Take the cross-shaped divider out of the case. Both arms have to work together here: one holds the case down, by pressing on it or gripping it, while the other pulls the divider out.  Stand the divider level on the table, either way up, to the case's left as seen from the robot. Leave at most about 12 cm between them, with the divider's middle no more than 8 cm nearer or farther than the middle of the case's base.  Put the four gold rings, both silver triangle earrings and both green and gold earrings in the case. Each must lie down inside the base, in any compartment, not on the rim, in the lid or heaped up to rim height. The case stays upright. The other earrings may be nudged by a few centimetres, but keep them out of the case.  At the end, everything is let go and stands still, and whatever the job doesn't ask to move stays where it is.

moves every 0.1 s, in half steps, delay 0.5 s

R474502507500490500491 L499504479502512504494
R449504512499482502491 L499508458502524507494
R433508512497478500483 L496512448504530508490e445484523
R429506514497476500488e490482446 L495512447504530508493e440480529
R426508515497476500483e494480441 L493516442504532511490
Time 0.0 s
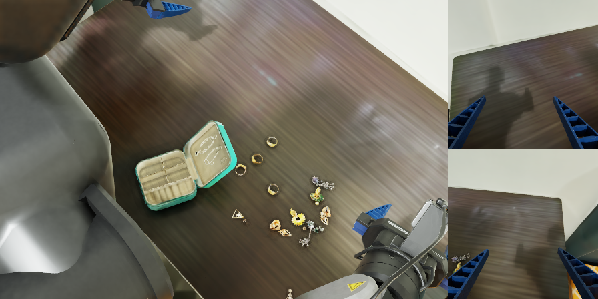C563 R574707325548557566581499442101e478672257 L474709447575557533541499409101e390674368

R427510513496474499488 L496514442504532511493
R426508515497474500482 L496512445505532509490
R429506514497474500488 L496512445504532508493
R428506516499476502483 L494514444502530510490e478486521
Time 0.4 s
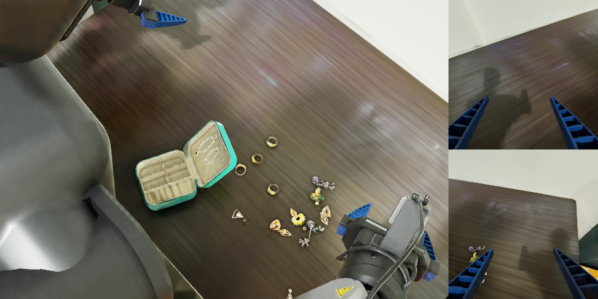C563 R564707328540558572588499452085e475671253 L474710439578559522525502403091e385672370

R428506516499476502488 L494512444504530508493e479486522
R426506515496474502483e498488477 L496512442505532509490
R426506515497474500488e499488479 L496514442504532511493
R428508516497474500483 L497512443504532508490
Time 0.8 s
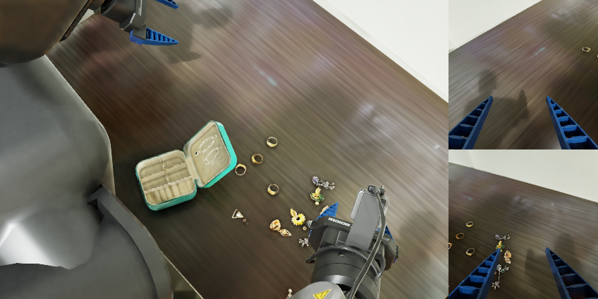C563 R551708331528559576594498467066e473668246 L473713428577564507505506400080e379670373

R426510515497476500488 L497510446504532508493
R428510516497476500483 L497510446504532508491e492482535
R426512517499474502488 L499508445504532508494e493480541
R429512517499474502485 L496510445505532509490
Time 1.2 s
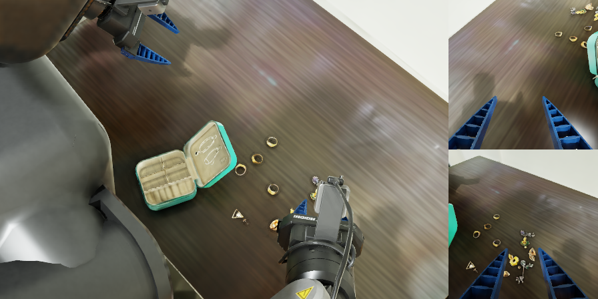C563 R534709334512560579599498487042e472666242 L472716415571569490479508403066e375667378

R429514517499474502490 L497510443505532509493
R429514517497474500500 L497510446504532508490
R429516517497474500500 L497510446504534508493e510480544
R431518518498474499496 L497510446505532509490e512476551
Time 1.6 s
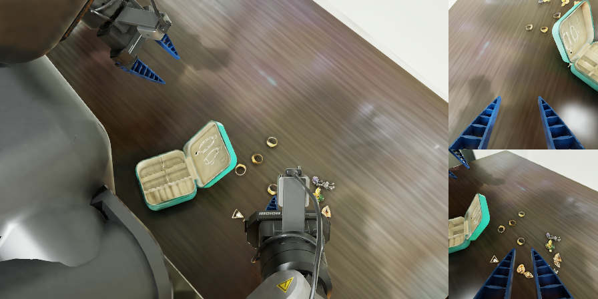C563 R520711338498561579600498505020e471665240 L471718404563574477457509410054e375665383

R432520517499476502500 L495512447505532509493
R432524517499476502500 L497512443504532508490
R434526518497474500500 L497512446504532508493e532486537
R439524518497476500500 L498510449504530508484e533480542
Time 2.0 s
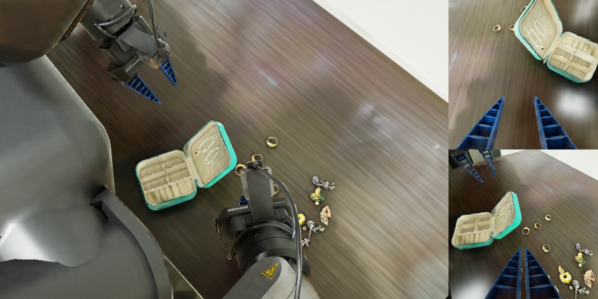C563 R505714341483562576597499523005e472665240 L470721392551578465436508423042e377663388

R449518515499480502500 L495508462505526507487
R457516511499484502500 L498506467503520505493
R477510507500492500500 L500504482503510503500
R482508506500492500500 L501502483502508501500e516480528
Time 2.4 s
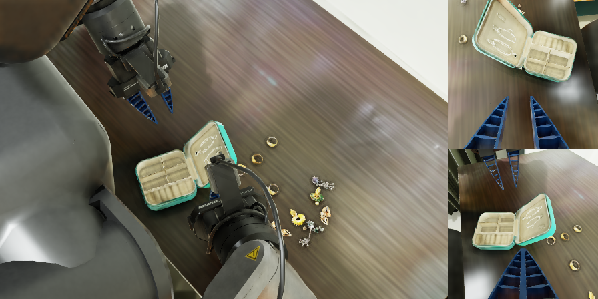C563 R491718344470563571592499540000e473666242 L469723380537582457420505440029e381661395

R479510506500492500500 L500504482500510503500e519474536
R479510506500492500500 L497504487502512504500
R483508505498494499500e513500503 L499504489503508503500
R486506504498494499500e514500501 L500502490502506501500
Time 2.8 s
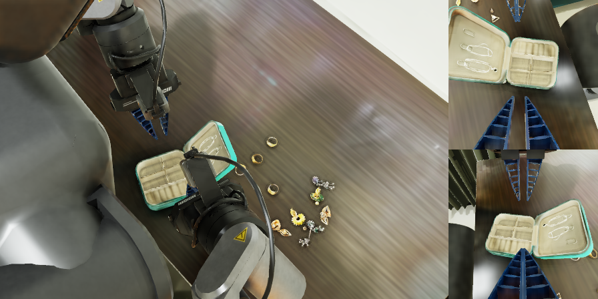C563 R482722347460564566586500551000e474668245 L468725373526585454411503454015e387659401

R487506503 L502500488499506502500e515484520
R490506502500496500500 L500500490499506502500e517480524
R490506502 L498504496503506503500
R489506504500496500500 L499502492502506501500
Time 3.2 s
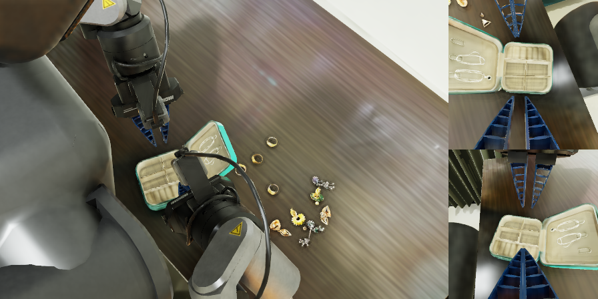C563 R478724348457564564583500555000e475668247 L468725369522586454409501460015e390656405

R492504504 L501502496
hold
Le505490509
Le505490509
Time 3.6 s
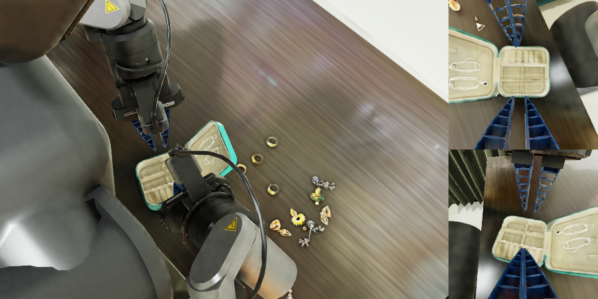C563 R476725348456564562582500558000e476668247 L468726367519586453407500464015e392654407

hold
hold
hold
hold
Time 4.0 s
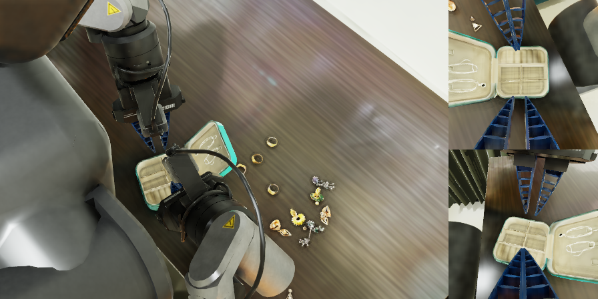C563 R475725349455564562581500559000e476669248 L468726366518586453406500465015e393654408

R493518502499500502507 L504508488
R487536507 L506516479
R489540507 L507520472500502500500
R493536505 L505524475
R497524503 L504526485
R499512502 L502526491e510502498
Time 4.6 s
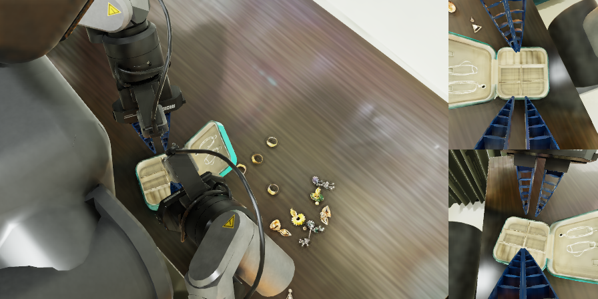C563 R474725349455564562581500559000e476669248 L468726366517586453406500466015e394653408

R500508500 L501524496e508502499
R501510498 L498522499
R501510498 L501514498500502500495
R503508497 L498504496500502500495
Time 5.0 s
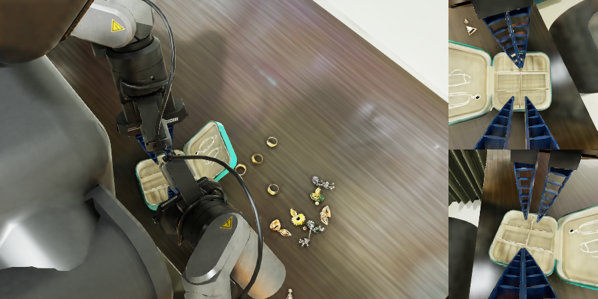C563 R472733350454564561580501559000e475670250 L469731362517587453406500466015e396655406

R501508496 L501500496500500500495
R501508496 L501500498500500500495
R501508496 L500500497498500499495
R501508496 L500500497498502499495
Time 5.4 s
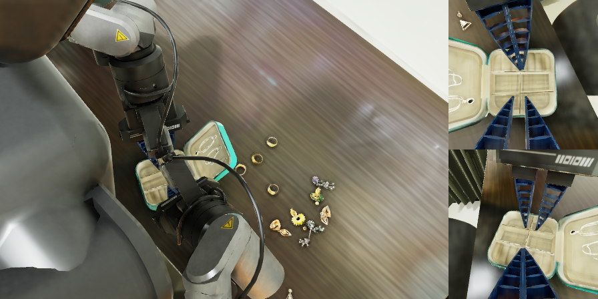C563 R472734351454564562580500560000e475670251 L469735362517587453406500466014e397656405

R501508496
R501508496
R501508496
R501508496 L500492500500500500507
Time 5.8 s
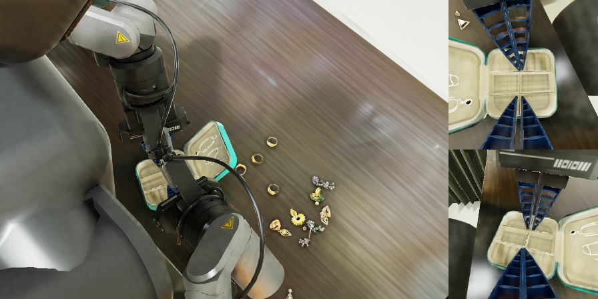C563 R472734351454563562580501560000e475670251 L469736362517587453406500466003e397656405

R501508496 L500484500
R501508496e509498495 L502474501
R501508496e511496493 L502472501
R502508494 L502478501
R502508494 L502482501
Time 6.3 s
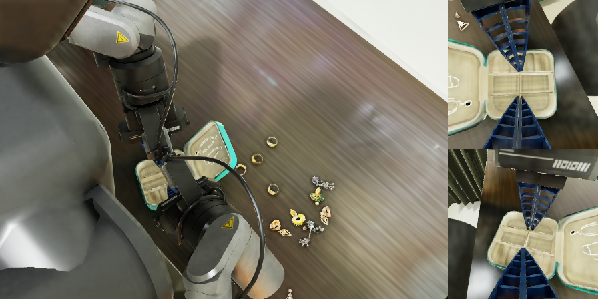C563 R472734351454563562580501560000e475670251 L469736361517586453406500467001e397656405

R502508494 L502482501
R502508494 L502484501
R502508494 L500486503
R502508494 L500488503
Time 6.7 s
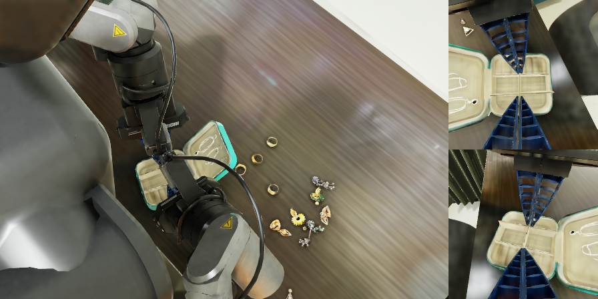C563 R472734351454563562580500559000e476670250 L469731361517586452406500467002e397655407

R502508494 L500488503e504486514
R502508494 L502488501e504484514
R502508494 L500492500
R502508494
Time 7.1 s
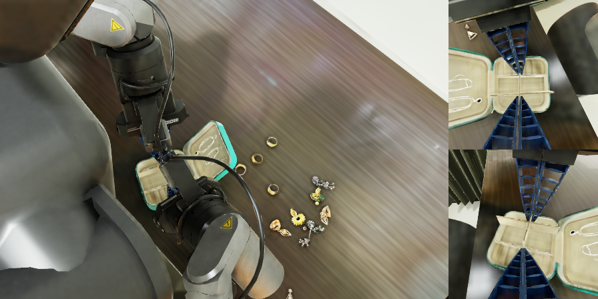C563 R472734351454563562580500559000e476670250 L469728361517586452406500467002e397654408

R502508494
R502508494
R502508494
R502508494
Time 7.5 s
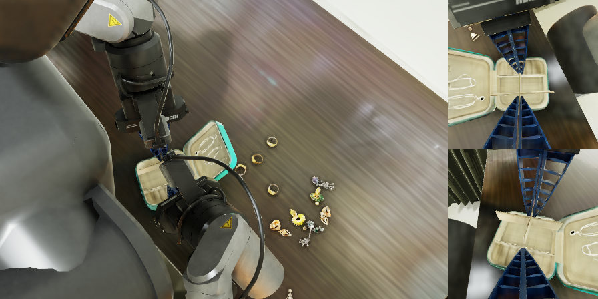C563 R472734351454563562580500559000e476670250 L469726361517586453406500467002e397652409

R502508494
R502508494
R502508494
R502508494
R502508494
R502508494
R502508494
R502502494 L486500517
R502494494 L471500533
R502480494 L461500545
R501466498 L459500544
R514462489497502497500 L458500546
R526462477495504496500 L458500546
R541478469488508493500 L459504544
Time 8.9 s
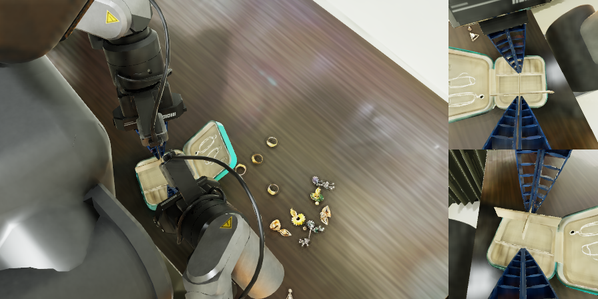C563 R472734351454564562581501559000e477670250 L467726363517586452405500468002e395651410

R550494464481512492500 L459510544
R557498469484512492500 L472528531
R561498475484512492500 L485542519
R563498487481512492514e547492502 L493546502
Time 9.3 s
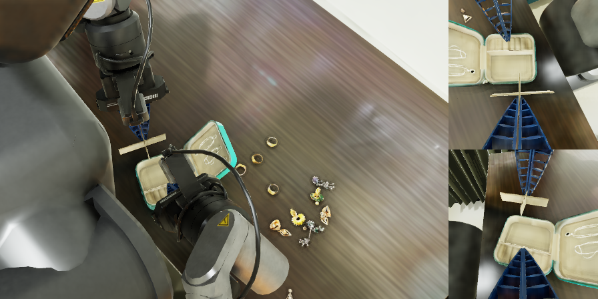C563 R473727349455565561581502559000e477669248 L459725372517586452405501468002e387646413

R565496496480512489507e558492511 L496546499
R564496503479512488500 L498532496
R563496508478514489500 L500520497
R562496512479512491507e568490537 L500508497500500500514
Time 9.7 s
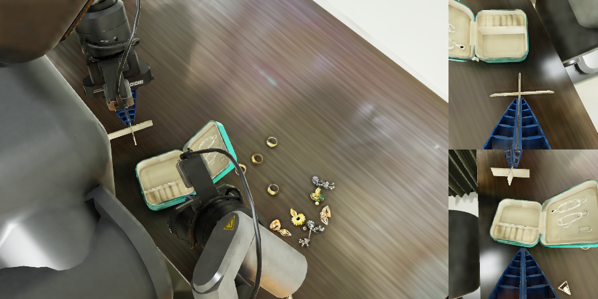C563 R483726342463575555585505552000e481667245 L453729380517586453405501467002e382643413

R563496515481512492508e576482536 L498504499500500500507
R567498513480510489509 L498502499500500500509
R564498513480512489505 L498502499499498502505
R561498517481512492507e560476549 L496482512
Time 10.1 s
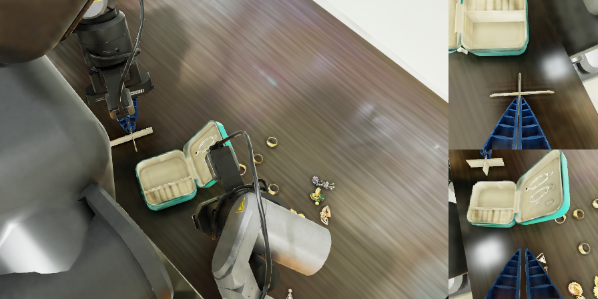C563 R494727340472584546590507543006e489666248 L452736380517586453406500467002e382646411

R561498517481512492505e566468549 L491460524
R568498514480510489507 L482452537
R565498515481512492505 L476454542
R561496517481514492513 L468460546e468468508
